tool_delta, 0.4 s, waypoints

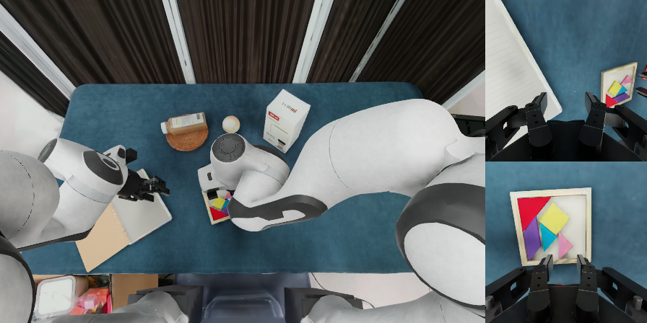R -24 807 249, 1 100 3, -28 -3 96, 35. L -260 780 224, 44 90 -2, 88 -43 19, 54. Camera 856, 0 92 40, 100 0 0

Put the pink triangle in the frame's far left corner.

R507504512503501499501 L500500500500500500501
